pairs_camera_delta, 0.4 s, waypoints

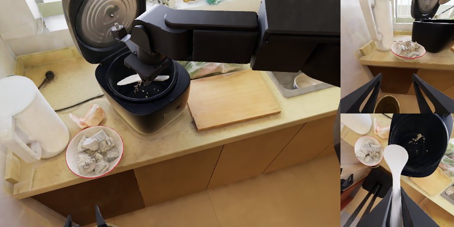R -55 -86 607, -14 45 88, 60 -67 44, 16. L -227 267 643, -33 -63 70, 94 -28 20, 68. Camera 773, 0 -56 -83

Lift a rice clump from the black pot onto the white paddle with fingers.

R: position x=+149 y=-38 z=+71 rotation rx=+7.6 ry=-1.1 rz=+4.6 grip=-16 | L: position x=+0 y=+0 z=+0 rotation rx=+0.1 ry=+0.0 rz=+0.0 grip=+1
